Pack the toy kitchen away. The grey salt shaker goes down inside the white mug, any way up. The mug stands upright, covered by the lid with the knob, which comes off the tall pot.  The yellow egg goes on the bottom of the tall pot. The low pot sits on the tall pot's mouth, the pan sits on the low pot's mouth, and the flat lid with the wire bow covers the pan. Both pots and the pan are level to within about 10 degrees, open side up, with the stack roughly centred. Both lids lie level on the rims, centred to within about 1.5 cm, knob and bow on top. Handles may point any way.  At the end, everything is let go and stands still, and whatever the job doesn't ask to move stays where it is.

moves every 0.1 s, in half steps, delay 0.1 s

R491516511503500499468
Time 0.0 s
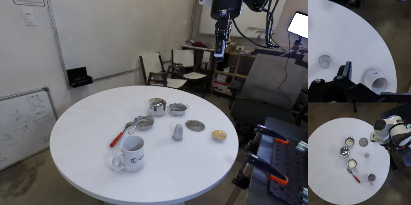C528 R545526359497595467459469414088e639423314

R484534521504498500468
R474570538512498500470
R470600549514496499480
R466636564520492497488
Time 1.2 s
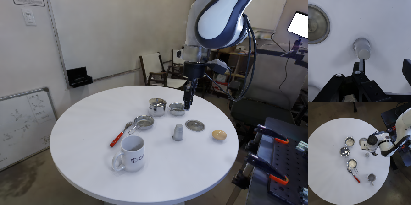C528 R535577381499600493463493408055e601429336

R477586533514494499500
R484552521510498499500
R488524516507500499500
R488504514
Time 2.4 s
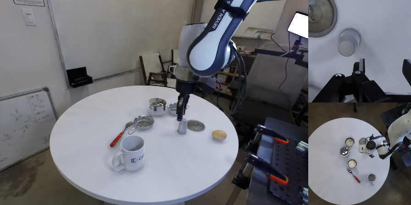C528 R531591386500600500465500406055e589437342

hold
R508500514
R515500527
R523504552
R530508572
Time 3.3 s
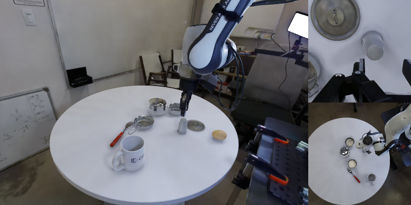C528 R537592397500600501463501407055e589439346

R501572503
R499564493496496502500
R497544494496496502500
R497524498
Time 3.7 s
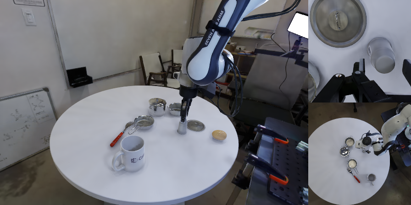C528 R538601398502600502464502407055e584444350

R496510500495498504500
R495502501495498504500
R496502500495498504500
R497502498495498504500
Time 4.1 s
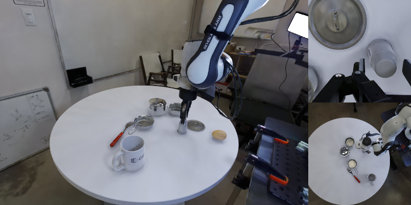C528 R538603398502600502464502407055e583445351

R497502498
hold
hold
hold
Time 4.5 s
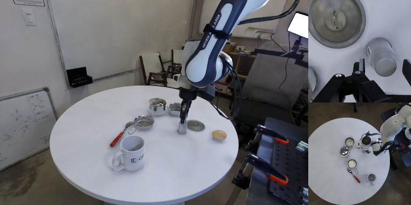C528 R538603398500600500465500406055e584445353

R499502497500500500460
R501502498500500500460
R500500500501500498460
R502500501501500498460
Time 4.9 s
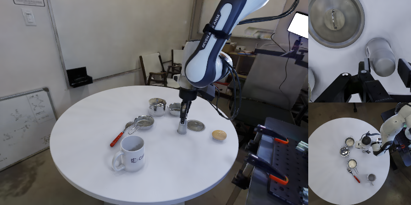C528 R537603398500600500465499406039e584445353

R502500501501500498467
R502500501501500498468
R505484496501500498468
R508468493501500498468
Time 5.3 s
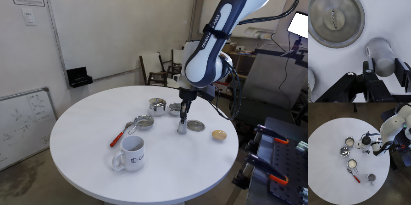C528 R537603398500600500465500406033e584445352

R499440486
R491412476
R464392445
R444382420
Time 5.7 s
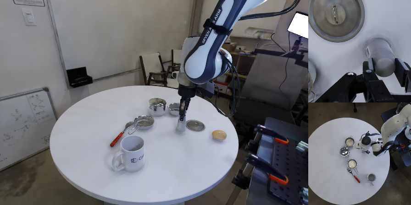C528 R535598398499600500466500406033e585443350

R424388395
R415398383
R410412380
R404424385
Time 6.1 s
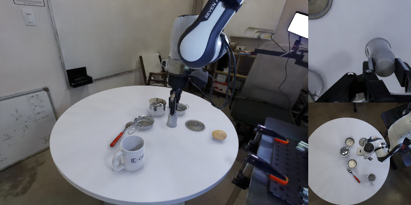C528 R523585386498600499467499406033e588436340

R397436390
R391444392502504497490
R392458402503504495490
R395468410503504495490
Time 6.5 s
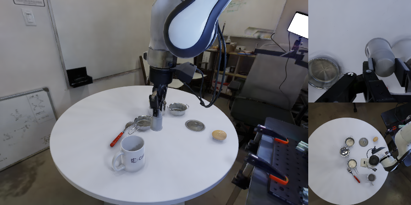C528 R505576367498600499467498406033e588434332

R405488428504504493490
R414504442504504493490
R440522464504504493490
R465532477506504494490
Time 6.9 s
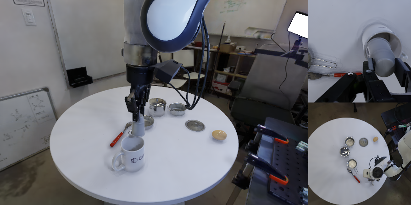C528 R490571353497600498467497406033e584436328

R485526494506504494490
R496516502506504494490
R498504508505504496490
R500496509506504497490
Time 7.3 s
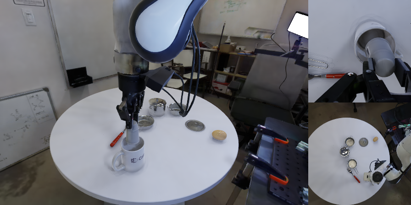C528 R485576349499600498467497406033e578440328

R501494507505504499490
R503496506506504497490
R504496505
R505498503
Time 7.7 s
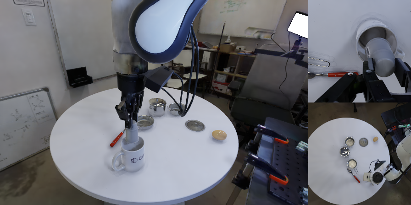C528 R485575350499600499466499406033e578440328

R504498500
hold
hold
hold
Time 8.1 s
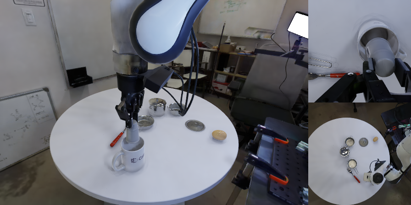C528 R485575350500600500465500406033e578440328

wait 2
R496512500
R491528500
R490556497
R489582499
R488602500
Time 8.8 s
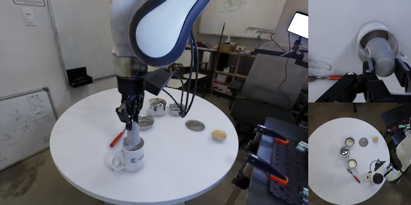C528 R486578349501600500465501406033e577442328

R485610503
R485608503
R483600502
R486580501
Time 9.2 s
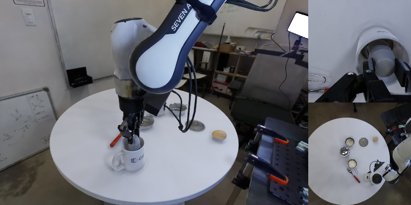C528 R487592349502600501465501406033e570448329

R491562500
R491538500499500506490
R489520499499500506490
R489510499499500506490
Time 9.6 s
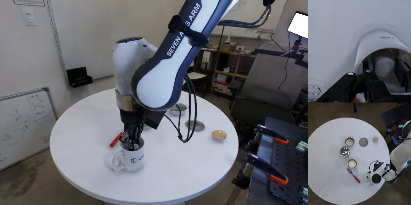C528 R487600349503600501466502406033e566453329

R489506499497500505490
R489506499497500505490
R489508499
R492508498
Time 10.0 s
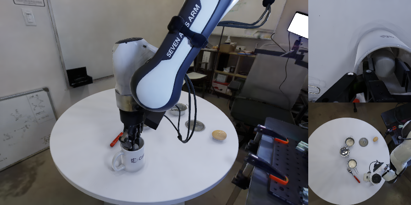C528 R486600349502600501466502406033e566453329

R495508497
R497506498
hold
hold
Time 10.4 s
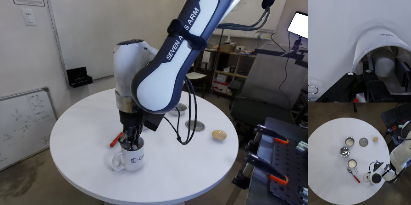C528 R486601349500600501465501406033e565454330

hold
hold
hold
hold
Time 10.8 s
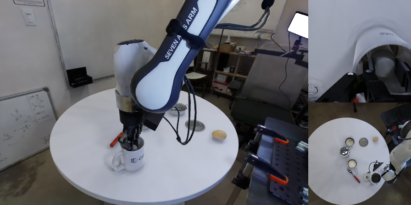C528 R485602349500600500465500406033e565454331

hold
hold
R503500499500500500514
R503500499500500500505
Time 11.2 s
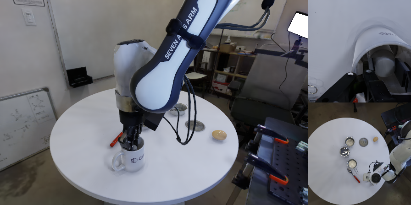C528 R485601349500600500466500406033e565454330

R503500499500500500505
hold
R507482499
R511466497
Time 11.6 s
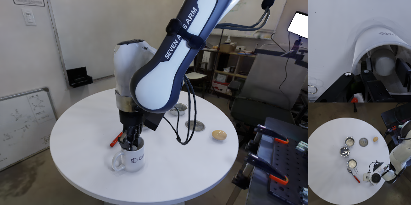C528 R485601349500600500466500406038e565454330

R511444497
R514422496
R523408513
R532402529
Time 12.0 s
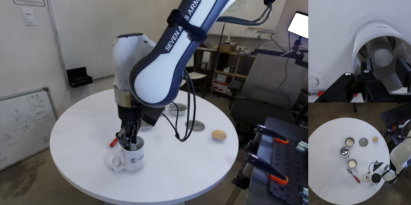C528 R484596349498600500466499406038e567451330

R543412573
R554426611
R561444643
R565456661
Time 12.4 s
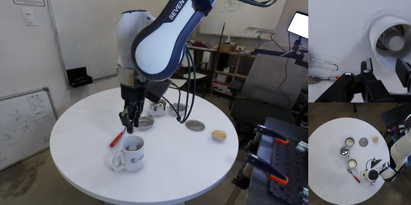C528 R486585360498600500466499406038e573446333

R562468666
R555472665
R547478665
R539484665
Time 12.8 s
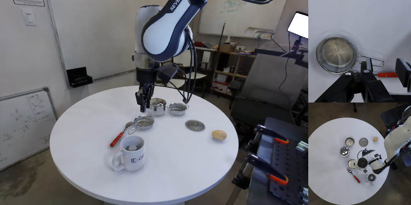C528 R495581387498600500465500406038e578445341

R536494668
R534504671
R529514666
R527522663
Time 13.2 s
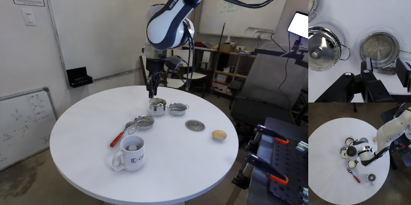C528 R502578412498600500465500406038e580447350

R520528643
R514534625
R510538588
R508542560
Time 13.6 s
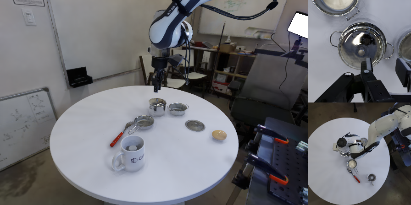C528 R507581433498600500465499406038e579455360

R503530532
R498518515
R495504509
R497498505
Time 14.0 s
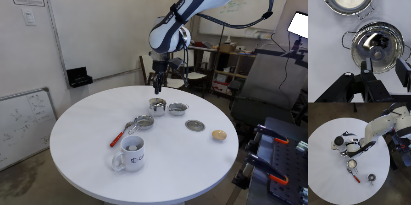C528 R507586438499600500466499406038e578460364

R500496504
hold
hold
hold
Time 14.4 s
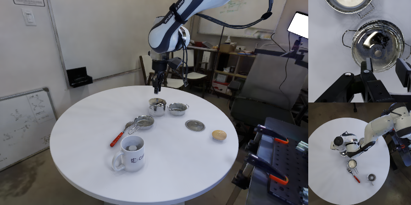C528 R507586439499600500466499406038e578460364

hold
hold
hold
hold
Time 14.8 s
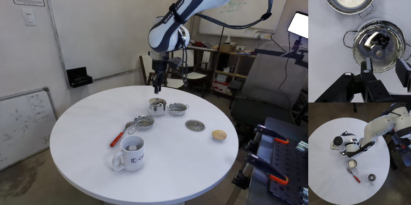C528 R507586439500600499466499406038e577461364

hold
hold
R496512502500502500493
R494528506500502500493
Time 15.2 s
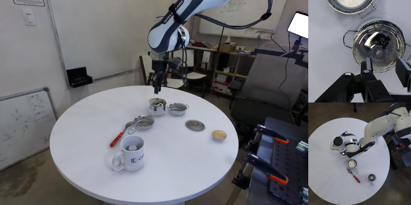C528 R507586439500600500466500406037e577461364

R494548506500502500495
R494564506
R498562503
R499554502
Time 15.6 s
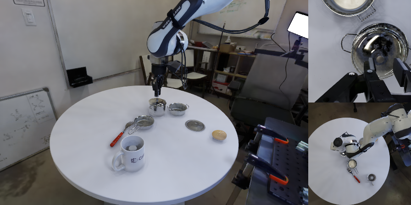C528 R508592439501600498466499406031e576464365

R496532502
R495514504504502505500
R493502505504502505500
R493498505
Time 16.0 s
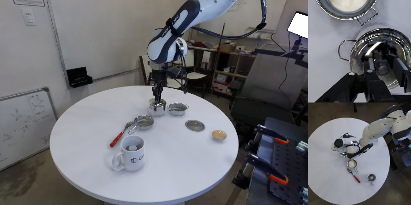C528 R508598438502600498466499406031e574467366

R493498505
R494500503
R495500501
hold
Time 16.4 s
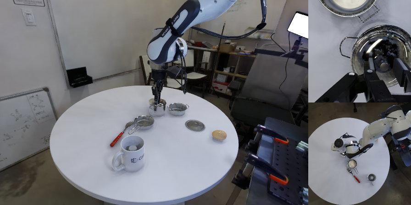C528 R508597439501600499466500406031e574467366

hold
R502502497
R503502495
R503502495
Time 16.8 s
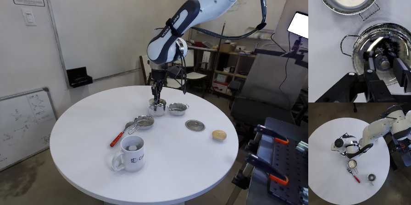C528 R507597440500600500465500406031e574467366

R500500496
hold
hold
hold
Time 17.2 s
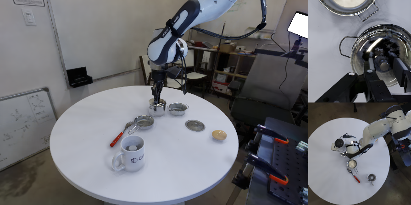C528 R507598439500600500465500406031e574467366

hold
R503498499500498500470
R503498499500498500470
R503498499500498500473
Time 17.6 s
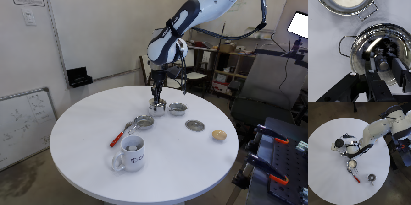C528 R507597439500600500465500406023e574467366

R504498500498498499482
R504500500498498499489
R504498500498498499489
R507482495498498499489
R511466493
R506446473
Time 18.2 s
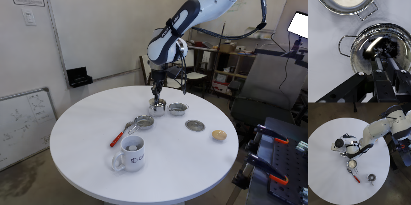C528 R507597439500600500465500406012e574466365

R499428453
R487426410
R478428373
R470440338
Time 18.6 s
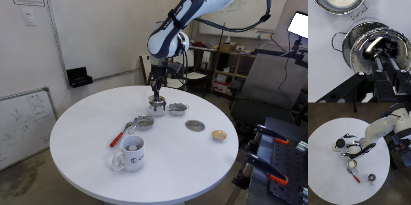C528 R505590433498600500466499406012e576460362

R469450324
R468460323
R469468328505502499490
R471474334505502499490
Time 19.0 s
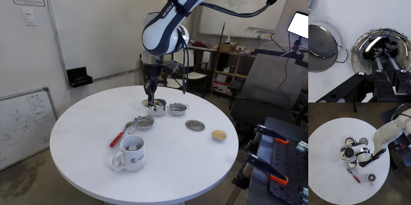C528 R498584406499600497466497406012e576451350

R470478338507502499490
R467482341507504499490
R462486340507504499490
R461494351506502501490
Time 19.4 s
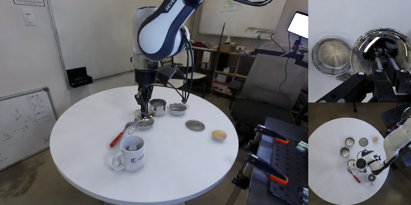C528 R492582379500600497466498406012e576445339

R462500361506502501490
R465508388506502501490
R469514409506502501490
R479520440506502501490
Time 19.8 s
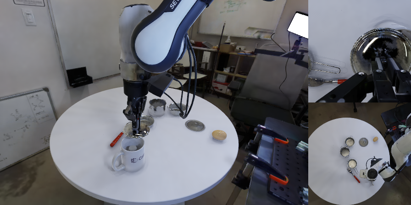C528 R487583356500600498466498406012e575444331

R486528464506502501490
R491524488504502500490
R489518503
R485510510
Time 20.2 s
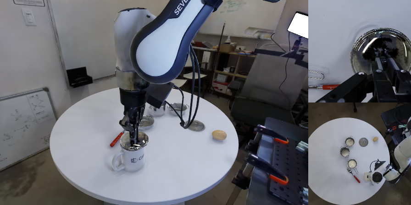C528 R487586348501600498466498406012e574444328

R484504512506502501490
R482504511506502501490
R482504511506502501490
R485504510
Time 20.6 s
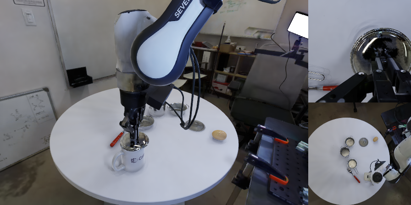C528 R487586348500600498466499406012e573445328

R486504508
R490502506
R491502504
R496500502
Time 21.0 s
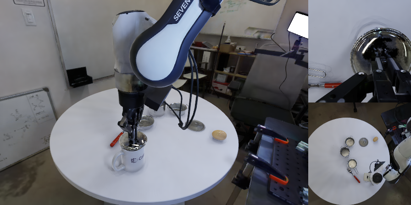C528 R486587349500600500465500406012e573445328

R500500500
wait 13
R497504501
R493512501
R496518500
R498522499
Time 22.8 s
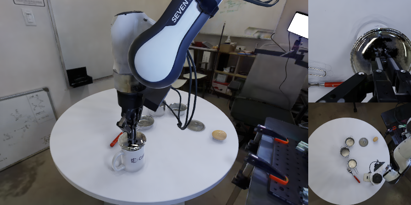C528 R485587349500600501465500406012e572446328

R497520501
R495516501
R492510502
R490508501
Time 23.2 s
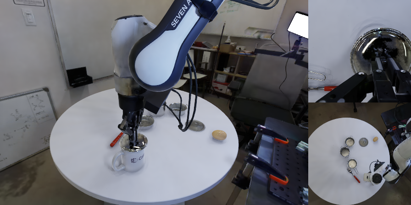C528 R486589349501600500465501406012e571447328

R490506501
R490506501
R490506501
R490504501
R493502501
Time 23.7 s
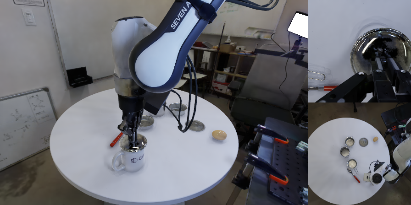C528 R485590349501600501465501406012e571447328

R496500500
hold
hold
hold
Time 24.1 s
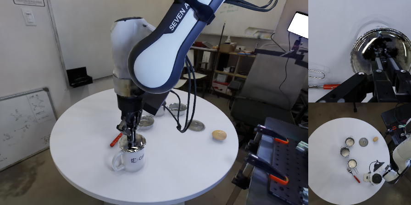C528 R485590349500600501465501406012e570448328

hold
R501500498497500501540
R501500498497500501540
R501500498497500501540
R501500498497500501540
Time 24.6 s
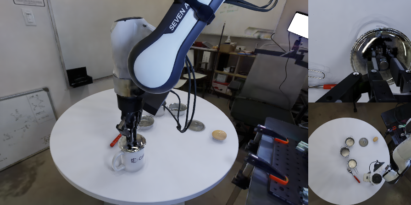C528 R485590349500600501465501406026e570448328

R505482499497500501532
R513464498500500500523
R540452511500500500515
R570444522498500499507
